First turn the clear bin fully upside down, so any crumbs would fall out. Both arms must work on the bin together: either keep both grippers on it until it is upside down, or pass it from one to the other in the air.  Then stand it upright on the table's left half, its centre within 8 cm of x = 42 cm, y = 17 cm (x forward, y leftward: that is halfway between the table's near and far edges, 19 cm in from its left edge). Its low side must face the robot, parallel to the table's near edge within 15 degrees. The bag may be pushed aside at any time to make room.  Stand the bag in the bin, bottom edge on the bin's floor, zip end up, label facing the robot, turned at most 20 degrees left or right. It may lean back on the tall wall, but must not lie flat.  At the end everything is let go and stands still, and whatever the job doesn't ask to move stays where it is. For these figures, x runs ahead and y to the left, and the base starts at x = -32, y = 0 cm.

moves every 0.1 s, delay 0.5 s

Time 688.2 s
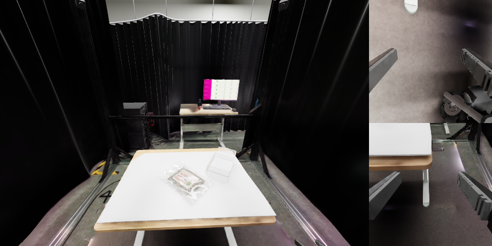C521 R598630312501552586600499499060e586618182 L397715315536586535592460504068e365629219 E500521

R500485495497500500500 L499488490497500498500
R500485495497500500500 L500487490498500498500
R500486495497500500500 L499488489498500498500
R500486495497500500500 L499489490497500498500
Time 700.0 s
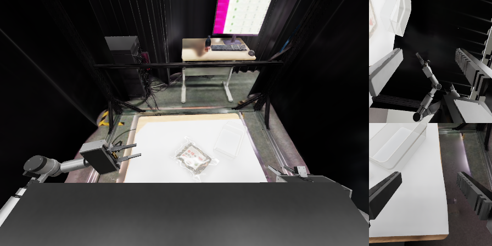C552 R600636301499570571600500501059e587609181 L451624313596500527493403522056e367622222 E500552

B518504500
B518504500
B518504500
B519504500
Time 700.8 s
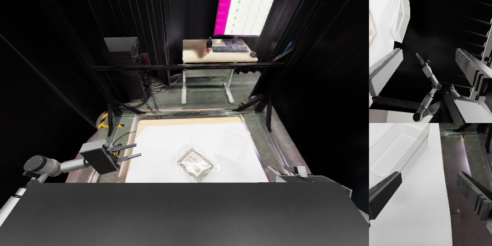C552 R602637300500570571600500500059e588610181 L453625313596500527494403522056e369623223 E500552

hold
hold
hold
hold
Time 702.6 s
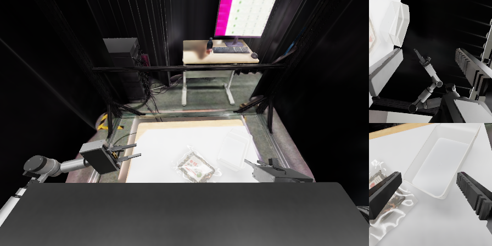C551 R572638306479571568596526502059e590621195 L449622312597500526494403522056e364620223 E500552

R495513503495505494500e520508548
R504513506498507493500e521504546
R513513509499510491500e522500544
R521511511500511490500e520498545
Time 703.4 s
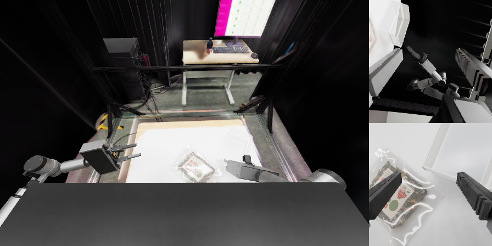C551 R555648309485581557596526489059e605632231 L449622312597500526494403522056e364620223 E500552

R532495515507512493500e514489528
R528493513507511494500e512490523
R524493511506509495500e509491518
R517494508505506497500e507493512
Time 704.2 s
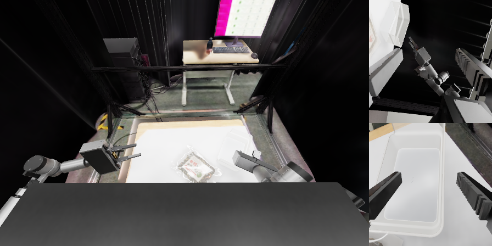C551 R578649319526571565590508456059e618626259 L449622312597500526494403522056e364620223 E500552

hold
hold
R501505501
R501511501
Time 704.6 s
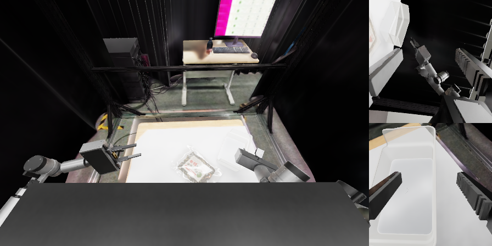C551 R582648321530568567588507453059e620625262 L449622312597500526494403522056e364620223 E500552

R501511501
R501511501
R501512501
R502513501500501500500
R502513502
R501513502
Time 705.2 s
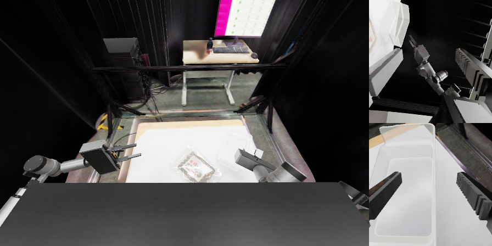C551 R582651322530568567588507453059e622625260 L449622312597500526494403522056e364620223 E500552

R501514501e500503488
R501514501e499503486
R501513501
R501512501
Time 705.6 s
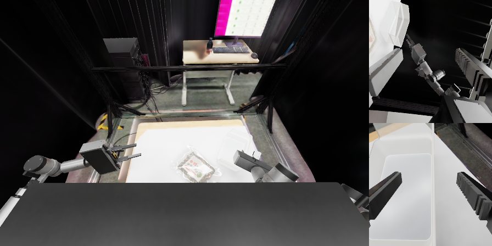C551 R583656322531568567587507452059e623625258 L449622312597500526494403522056e364620223 E500552

R501511501500501499500
R501506500
R500501500500500500460e498502493
R499499500500500500460e498502493
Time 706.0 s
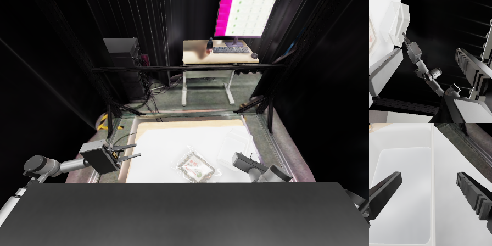C551 R583662323531568567587507452059e624626254 L449622312597500526494403522056e364620223 E500552

R499499500500500500460
R499499500500500500465
R500500500500500500478
R500500500500500500491
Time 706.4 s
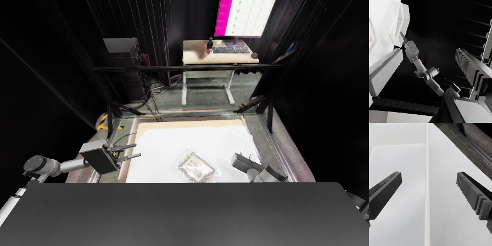C551 R584666323533568566587506451054e624626252 L449622312597500526494403522056e364620223 E500552

hold
hold
hold
R500493500
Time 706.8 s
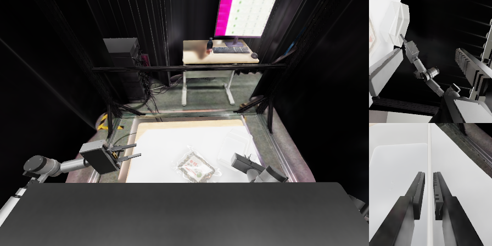C551 R584666323532567566587507451006e624627251 L449622312597500526494403522056e364620223 E500552

R500487500
R500486500
R500485501
R500485501
R499485500
R499487500
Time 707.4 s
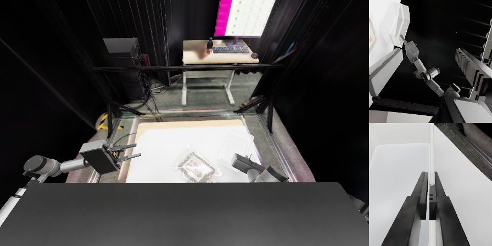C551 R584665323533568566587505451003e623627251 L449622312597500526494403522056e364620223 E500552

R500493501
R500498501
hold
hold
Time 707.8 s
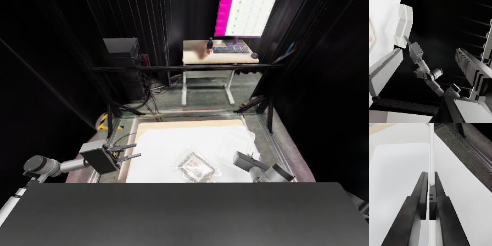C551 R584659323533568566587505451003e622626253 L449622312597500526494403522056e364620223 E500552

hold
R497495501497500506498
R493490501494500511498
R494490502494500510499
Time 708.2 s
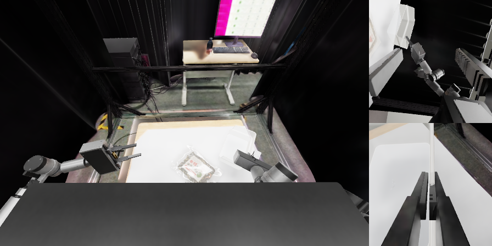C551 R584657323533568566587505451003e622626255 L449622312597500526494403522056e364620223 E500552

R493490502494500510498
R492489502493500511498
R492488502493500512498
R492488502493500512498
R491489502493500512499
R491489502493500512499
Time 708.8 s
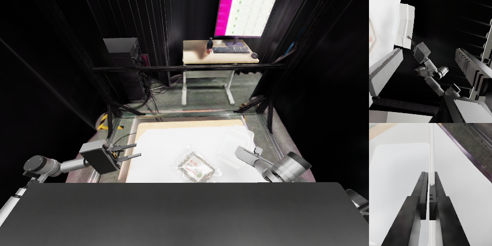C551 R581653323523577560586513450003e622626257 L449622312597500526494403522056e364620223 E500552

R491488502493500512499
R491488501493500512499
R491488501493500512499
R491488501493500512499
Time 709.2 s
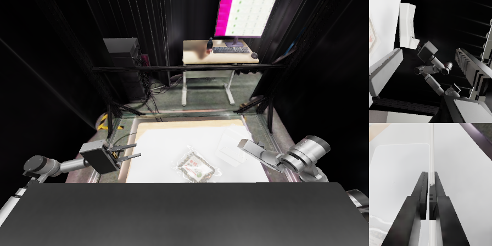C551 R578649324509585552583523448003e621625261 L449622312597500526494403522056e364620223 E500552

R491488502493500512499
R491488502493500512499
R491488501493500512499
R491488501493500512499
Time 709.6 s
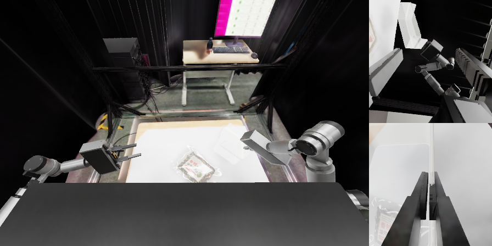C551 R575644325493590542578532445003e619624265 L449622312597500526494403522056e364620223 E500552

R491487501493500512498
R491487501493500512498
R491488501493500512499
R491487501493500512499
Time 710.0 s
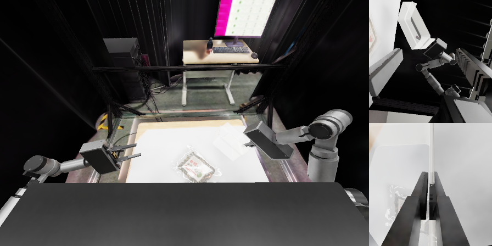C551 R571639325477592532571539441003e616623269 L449622312597500526494403522056e364620223 E500552

R491487500493500512498
R491487500493500513498
R491488500493500511498
R494492500496500507498
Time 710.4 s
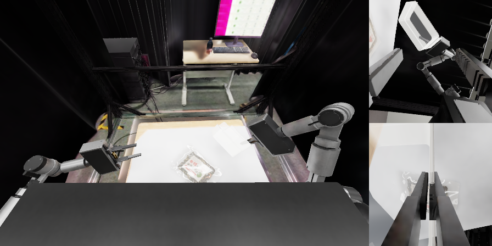C551 R567634326461589523563544436003e614622272 L449622312597500526494403522056e364620223 E500552

R496495501498499505498
R498497500
hold
hold
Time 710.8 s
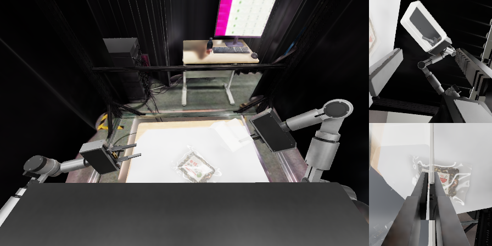C551 R564630326445583514555548431003e612621275 L449622312597500526494403522056e364620223 E500552

hold
hold
R490496498498500505498e494501499
R466486492491501519498e478506497
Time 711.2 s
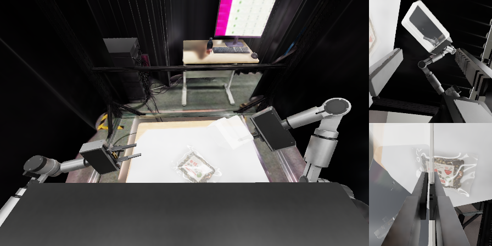C551 R562628326440580510552548429003e610621276 L449622312597500526494403522056e364620223 E500552

R439468485482501536498e457511492
R426448480474500550499e440512486
R433430481467499559499e430509480
R453421487463498563499e426503474
R478426496463498563499e429497471
R500443504466498557499e437492471
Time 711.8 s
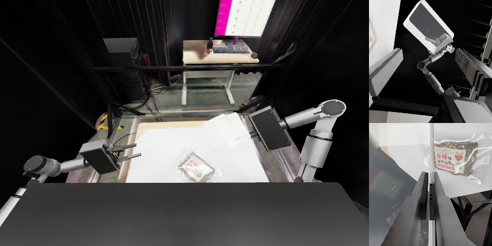C551 R552623324425566504541551425003e603622274 L449622312597500526494403522056e364620223 E500552

R511464507473497545499e452489477
R511482506484498527498e472492486
R505494502494499510498e489496494
hold
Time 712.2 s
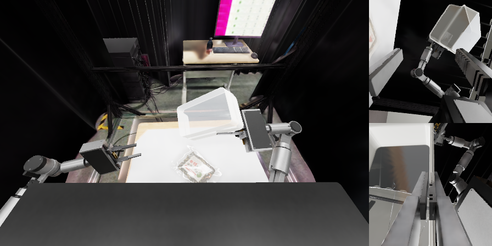C551 R529594318402483490505525403003e576625267 L449622312597500526494403522056e364620223 E500552

hold
hold
hold
L504499502497500498500e503502503
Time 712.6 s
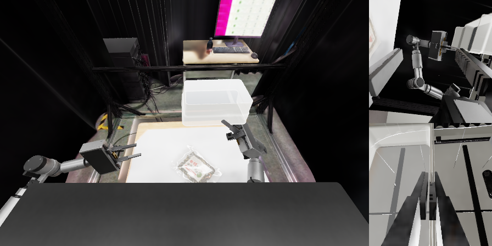C551 R531581320426433502504493400003e558622258 L449622312597500526494403522056e364621223 E500552

L514496506489501490500e511508509
L527490510479503480500e522515516
L540483514471507472500e533519524
L552476515466511468500e541520532
L562469514464517466500e547518537
L568463510464522467500e551514542
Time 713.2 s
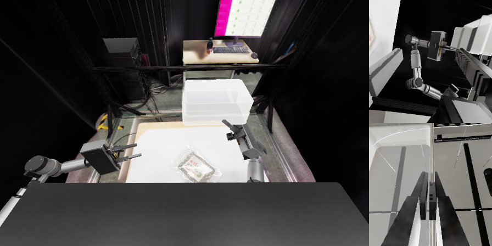C551 R531581320427432502504493400003e558622258 L450622313597498526490404527056e366622224 E500552

L570458505466526470500e551508543
L566458500470528475500e548502541
L558461496476526481500e542498535
L545468493483521487500e532496526
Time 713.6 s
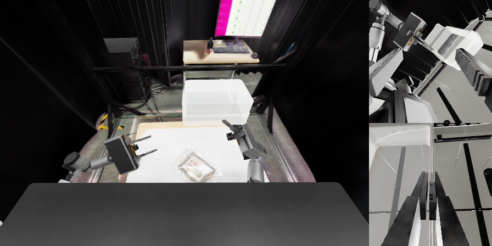C551 R531581320427432502504493400003e558622258 L469615318592469522463438569056e380629235 E500552

L527480495490513493500e519496516
L510492498497504498500e507498506
L502498500
hold
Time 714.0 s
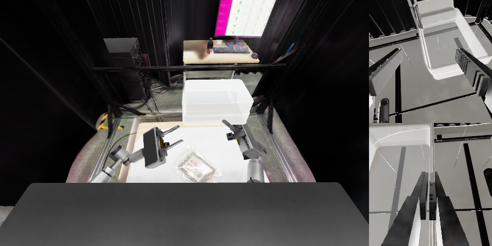C551 R532581320427432502504493400003e558622258 L497600320580441511481494598056e400632251 E500552

hold
hold
L504496500
L508491501
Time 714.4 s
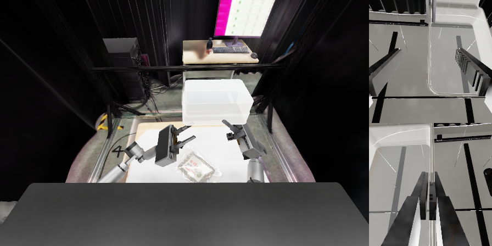C551 R532581320427432502504493400003e558622258 L507593318575435507497507600056e408631257 E500552

L508492501
L509492500
L510491500
L511489501
L510489501
L510490500
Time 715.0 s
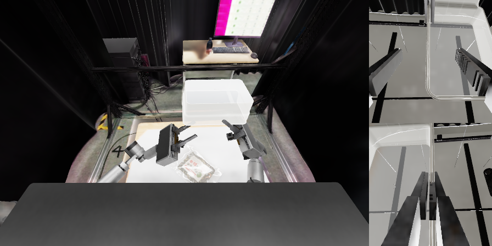C551 R531581320427432502504493400003e558622258 L509591318575435507497507600056e408631258 E500552

L511490500
L511490501
L510490501
L509491501
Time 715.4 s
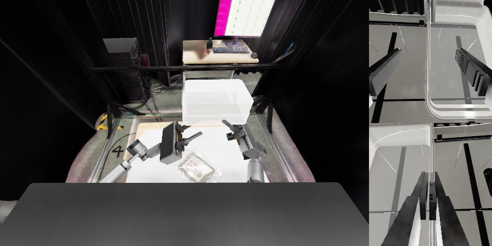C551 R531581320427432502504493400003e558622258 L513587319576435507497507600056e411631259 E500552

L508492500
L504496500500500499460
L501498500500500499460
L500499500500500500460
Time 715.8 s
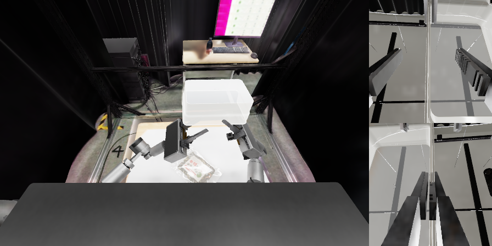C551 R531581320427432502504493400003e558622258 L517583319576435507497507600056e413630260 E500552

L500500500500500500467
L500500500500500500480
L500499500500500500493
hold
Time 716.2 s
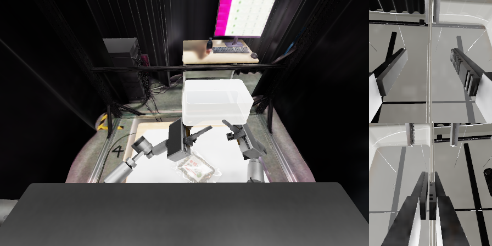C551 R531581320427432502504493400003e558622258 L520581319575434507497508600039e415630261 E500552

hold
hold
hold
hold
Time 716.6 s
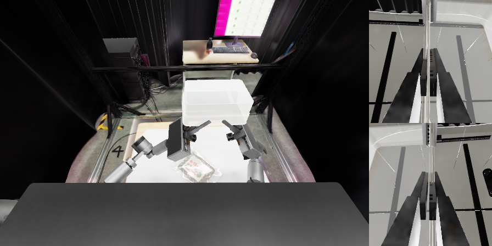C551 R531581320426432502504493400003e558622258 L520581319575434508496507600002e415630261 E500552

hold
hold
R500499500500500500540
R500499500500500500540
R500500500500500500540
R500500500500500500531
R500499500500500500518
R500499500500500500505
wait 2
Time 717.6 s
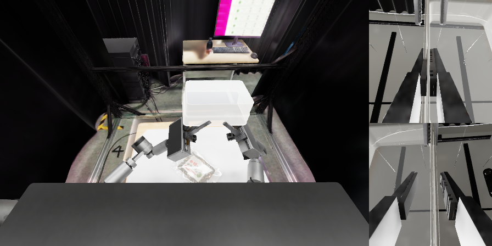C551 R532581320427432502504493400031e558622258 L520581319575435507497508600002e415630261 E500552

hold
hold
hold
hold
